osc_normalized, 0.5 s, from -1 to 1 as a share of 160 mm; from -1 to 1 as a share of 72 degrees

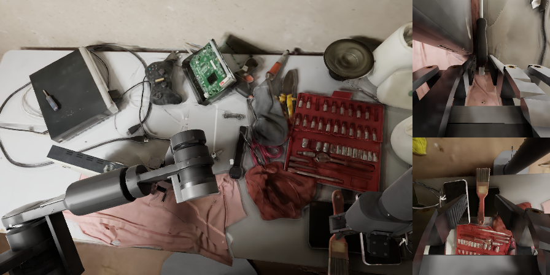R 325 -347 133, -19 -9 -98, 2 100 -10, 50. L 428 91 22, -2 34 -94, 97 -22 -11, 23. Camera 301 -100 734, 34 12 -93, 10 -99 -9

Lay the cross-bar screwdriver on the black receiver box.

[0.000, 0.000, 0.000, 0.000, 0.000, 0.000, -0.40, 0.006, -0.016, 0.037, -0.002, -0.002, 0.001, 0.90]
